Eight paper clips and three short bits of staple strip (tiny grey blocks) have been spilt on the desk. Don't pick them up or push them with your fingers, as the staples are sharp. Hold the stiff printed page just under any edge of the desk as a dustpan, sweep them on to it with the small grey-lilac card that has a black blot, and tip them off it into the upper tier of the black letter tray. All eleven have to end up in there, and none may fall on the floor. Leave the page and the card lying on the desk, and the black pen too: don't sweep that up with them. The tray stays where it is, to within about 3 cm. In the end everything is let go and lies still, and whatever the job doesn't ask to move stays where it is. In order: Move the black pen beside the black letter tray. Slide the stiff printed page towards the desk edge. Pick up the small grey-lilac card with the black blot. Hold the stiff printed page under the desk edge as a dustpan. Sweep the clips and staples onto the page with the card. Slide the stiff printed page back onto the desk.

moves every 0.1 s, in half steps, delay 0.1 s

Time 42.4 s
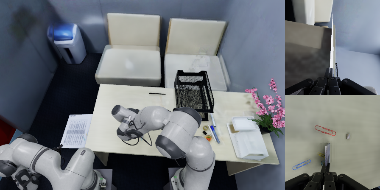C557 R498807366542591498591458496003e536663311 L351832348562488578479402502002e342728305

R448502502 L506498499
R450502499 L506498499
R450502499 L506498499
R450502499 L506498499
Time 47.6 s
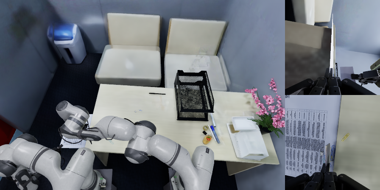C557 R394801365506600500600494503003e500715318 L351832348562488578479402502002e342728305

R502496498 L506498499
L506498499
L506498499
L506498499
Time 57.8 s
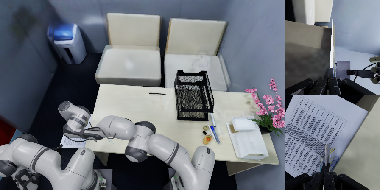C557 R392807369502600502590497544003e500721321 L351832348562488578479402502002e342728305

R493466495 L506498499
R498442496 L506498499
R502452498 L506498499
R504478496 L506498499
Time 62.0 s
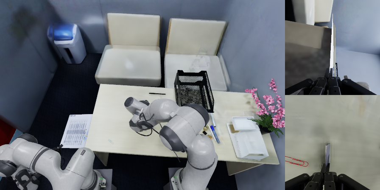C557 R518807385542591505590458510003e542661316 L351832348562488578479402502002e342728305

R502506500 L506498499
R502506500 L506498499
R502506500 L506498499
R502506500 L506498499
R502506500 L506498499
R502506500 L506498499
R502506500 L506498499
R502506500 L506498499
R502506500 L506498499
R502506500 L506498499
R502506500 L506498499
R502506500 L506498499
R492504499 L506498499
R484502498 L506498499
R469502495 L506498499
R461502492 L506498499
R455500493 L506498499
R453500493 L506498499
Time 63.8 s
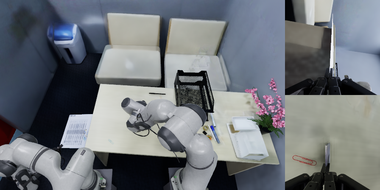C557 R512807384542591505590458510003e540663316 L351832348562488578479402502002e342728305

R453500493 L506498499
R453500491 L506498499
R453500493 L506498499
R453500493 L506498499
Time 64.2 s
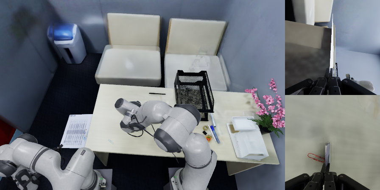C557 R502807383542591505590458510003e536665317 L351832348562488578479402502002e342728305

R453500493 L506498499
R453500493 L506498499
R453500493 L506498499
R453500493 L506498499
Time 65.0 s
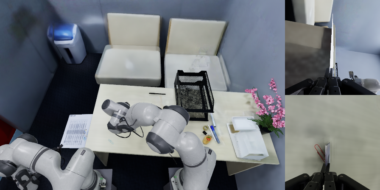C557 R482807380542591505590458510003e527671318 L351832348562488578479402502002e342728305

R453502493 L506498499
R453502493 L506498499
R453500493 L506498499
R451500493 L506498499
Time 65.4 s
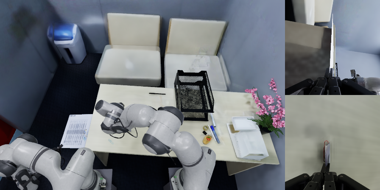C557 R473807379542591505590458510003e523675318 L351832348562488578479402502002e342728305

R451502493 L506498499
R453502495 L506498499
R451502493 L506498499
R451502493 L506498499
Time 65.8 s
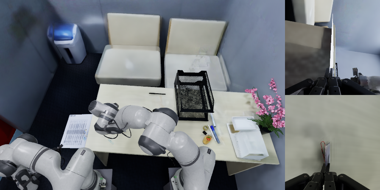C557 R463807378542591505590457510003e518680318 L351832348562488578479402502002e342728305

R451502493 L506498499
R451502493 L506498499
R449502493 L506498499
R449500493 L506498499
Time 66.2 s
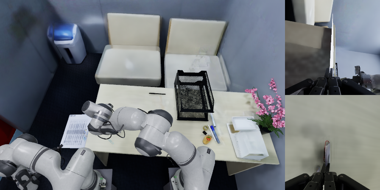C557 R453807377542591505590458510003e514686319 L351832348562488578479402502002e342728305

R451502493 L506498499
R451502493500500502498 L506498499
R451500493 L506498499
R451500491498500504498 L506498499
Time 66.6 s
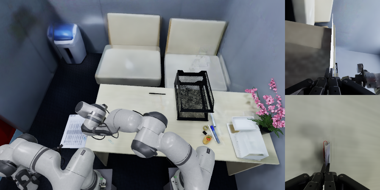C557 R444807376542591505590458510003e509692319 L351832348562488578479402502002e342728305

R451500493 L506498499
R451502495498502504498 L506498499
R451502493 L506498499
R449500491499500506498 L506498499
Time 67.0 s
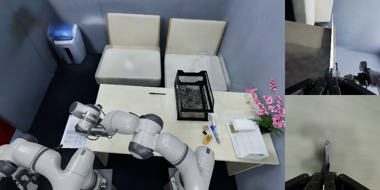C557 R434807375540592505591460510003e506699320 L351832348562488578479402502002e342728305

R449500491499500506498 L506498499
R449500493499500508498 L506498499
R451500495499500508498 L506498499
R449500493499500510498 L506498499
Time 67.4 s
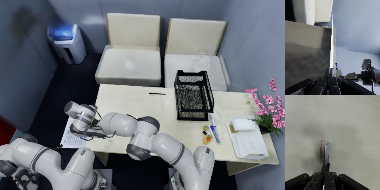C557 R424807374535593504593464511003e503707320 L351832348562488578479402502002e342728305

R451500493497502512498 L506498499
R451500493498502514498 L506498499
R451500493498500514498 L506498499
R453500493498500514498 L506498499
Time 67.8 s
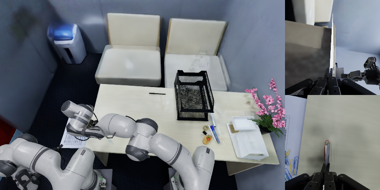C557 R414806373527596503596473511003e501713320 L351832348562488578479402502002e342728305

R457500494498500514498 L506498499
R463500496497500512498 L506498499
R465500496499500512498 L506498499
R463500496499500512498 L506498499
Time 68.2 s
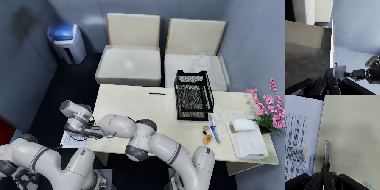C557 R406806372518598502598482511003e501716321 L351832348562488578479402502002e342728305

R463500494499500512498 L506498499
R465500496497500512498 L506498499
R465500496498500514498 L506498499
R467500495498500514498 L506498499
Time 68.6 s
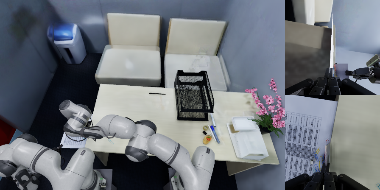C557 R398806371509600501599491511003e500718321 L351832348562488578479402502002e342728305

R477500496499500508498 L506498499
R485498496498500504498 L506498499
R492470499 L506498499
R498444498 L506498499
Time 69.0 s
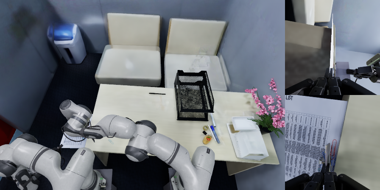C557 R394806370503600501599497511003e500719321 L351832348562488578479402502002e342728305

R502452498 L506498499
R504482498 L506498499
R502510500 L506498499
R498504502 L506498499
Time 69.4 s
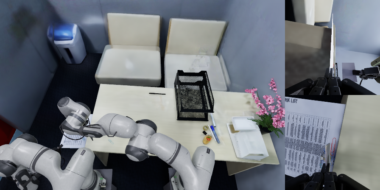C557 R394800370504600500599496511003e501716321 L351832348562488578479402502002e342728305

R500492500 L506498499
R502494498e502490502 L506498499
L506498499
L506498499
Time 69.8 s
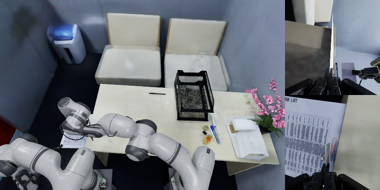C557 R394800370503600500599497511003e501716321 L351832348562488578479402502002e342728305

L506498499
L506498499
L506498499
L506498499
L506498499
L506498499
R527500493501504494498 L506498499
R555500484501508490498 L506498499
R593498470500512482498 L506498499
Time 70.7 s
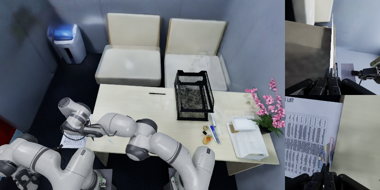C557 R397800369506600500599494509003e502712321 L351832348562488578479402502002e342728305

R615500464499514476498 L506498499
R627504462499516474498 L506498499
R625502463501516474498 L506498499
R627498462501516474498 L506498499
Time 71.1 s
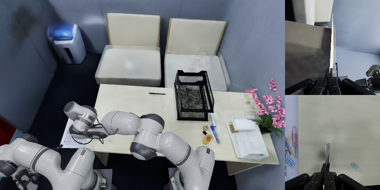C557 R421800362523597498597477498003e509692317 L351832348562488578479402502002e342728305

R623498461499516474498 L506498499
R599504469500514480498 L506498499
R576510480500510484498 L506498499
R537526490501504492498 L506498499
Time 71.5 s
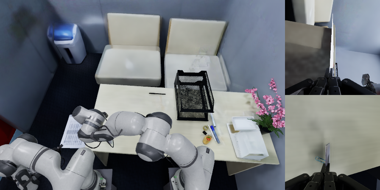C557 R444800354539592494591460488003e514682314 L351832348562488578479402502002e342728305

R513540495 L506498499
R498534502 L506498499
R500520504 L506498499
R496506504 L506498499
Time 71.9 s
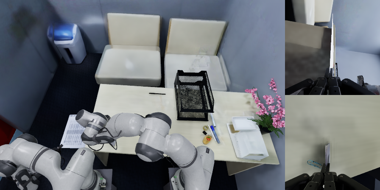C557 R448807353541591494590458487003e514682314 L351832348562488578479402502002e342728305

R498508502 L506498499
R498506502 L506498499
R498506502 L506498499
R498506502 L506498499
R498506502 L506498499
R498506502 L506498499
R498506502 L506498499
R498506502 L506498499
R498506502 L506498499
R498506502 L506498499
R498506502 L506498499
R498506502 L506498499
R498506502 L506498499
R498506502 L506498499
R490504503 L506498499
R483502506 L506498499
R467502508 L506498499
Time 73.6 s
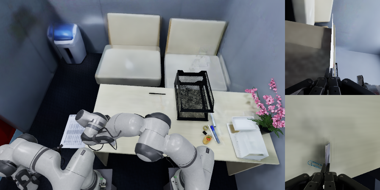C557 R447807353542591494590458487003e513683314 L351832348562488578479402502002e342728305

R460502506 L506498499
R454502505500502502498 L506498499
R452502505498504502498 L506498499
R450502507498506502498 L506498499
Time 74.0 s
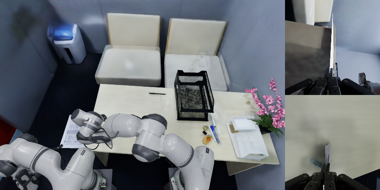C557 R440807355541591495590459486003e509689315 L351832348562488578479402502002e342728305

R450502507 L506498499
R449500507500502504498 L506498499
R450500507501502506498 L506498499
R450500507501500506498 L506498499
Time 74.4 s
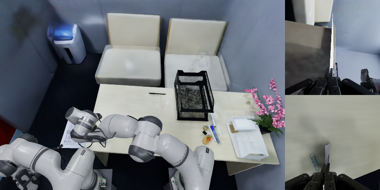C557 R430807357539592494590460484003e505697316 L351832348562488578479402502002e342728305

R452500507501500506498 L506498499
R450500505501496508498 L506498499
R450500505501494508498 L506498499
R452500505499492510498 L506498499
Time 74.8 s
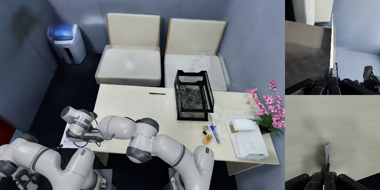C557 R421807358535594495592465486003e502705317 L351832348562488578479402502002e342728305

R450500505499490510498 L506498499
R452500505501488512498 L506498499
R450500503501484512498 L506498499
R454500501501482512498 L506498499
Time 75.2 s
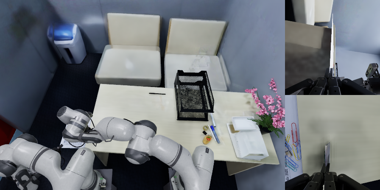C557 R411806359528596498596472493003e500711317 L351832348562488578479402502002e342728305

R456500501499484512498 L506498499
R460500500499490512498 L506498499
R464500500499496510498 L506498499
R466500500499500510498 L506498499
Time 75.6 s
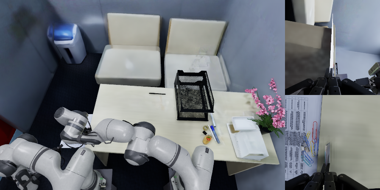C557 R403806359521598501598479503003e499715316 L351832348562488578479402502002e342728305

R466500500499500512498 L506498499
R468500499497500512498 L506498499
R468500497497500512498 L506498499
R476500499499500510498 L506498499
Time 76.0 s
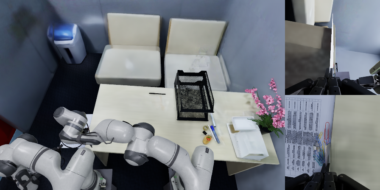C557 R396806359513599501599487503003e499717316 L351832348562488578479402502002e342728305

R484498500499500506498 L506498499
R496468498 L506498499
R500442500 L506498499
R502452498 L506498499
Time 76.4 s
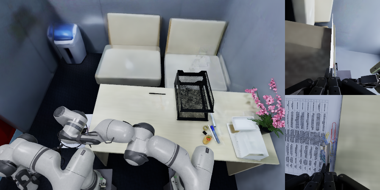C557 R393804359509600501600491503003e499718317 L351832348562488578479402502002e342728305

R504482498 L506498499
R502508500 L506498499
L506498499
R500490500 L506498499
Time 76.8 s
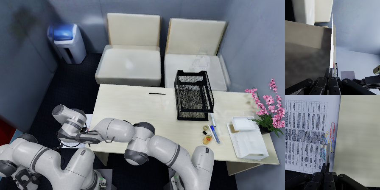C557 R393801359509600500600491503003e499716317 L351832348562488578479402502002e342728305

R500490498 L506498499
R502496498 L506498499
L506498499
L506498499
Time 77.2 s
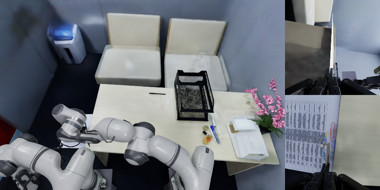C557 R393800359509600500600491503003e500713316 L351832348562488578479402502002e342728305

L506498499
L506498499
L506498499
L506498499
R529498507504496498498 L506498499
R558498512506490495498 L506498499
R598494518507486493498 L506498499
R570496513504490496498 L506498499
R580500516506488495498 L506498499
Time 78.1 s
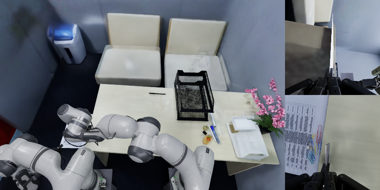C557 R406798361512599504599487510003e505697316 L351832348562488578479402502002e342728305

R601502521509480493498 L506498499
R637496526511478491498 L506498499
R641492523513472491498 L506498499
R633498522517466486498 L506498499
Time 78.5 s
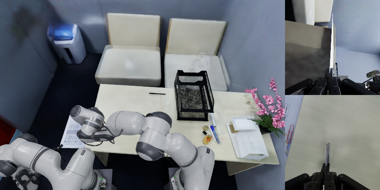C557 R429798366517598512595480523003e516680314 L351832348562488578479402502002e342728305

R620508513520458482498 L502498500
R608508511522454482498 L498498500
R587506507522454482498
R579508506522454482498
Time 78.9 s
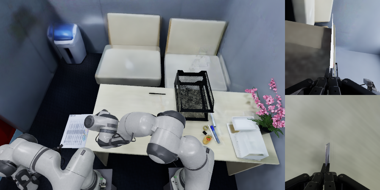C557 R453799369524592532580463548003e526668308 L351832348562488578480402502002e342728305

R571508507522454480498 L498492498
R571508505522452480498 L498486498
R571508505522454482498 L498478498
R571506507522454484498 L498476498
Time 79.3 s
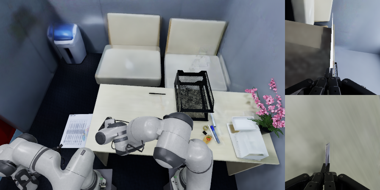C557 R469801369522582553551444565003e532663304 L351830348562488577479402501002e342727305

R571506507520452482498 L498478500
R571506507520452482498 L498480500
R563506505520458484498 L498480500
R555506502517464488498 L498478496
